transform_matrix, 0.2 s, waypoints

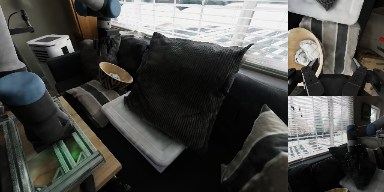R 441 276 463, -18 13 -97, -97 -18 15, 68. Camera 37 -537 781, 52 59 -61, 72 -69 -5
matrix: 0.153 -0.972 -0.177 0.441 -0.975 -0.178 0.134 0.276 -0.162 0.152 -0.975 0.463; gripper: 0.068

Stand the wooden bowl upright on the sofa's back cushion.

matrix: -0.001 -0.979 -0.203 0.464 -0.984 -0.036 0.177 0.334 -0.180 0.199 -0.963 0.423
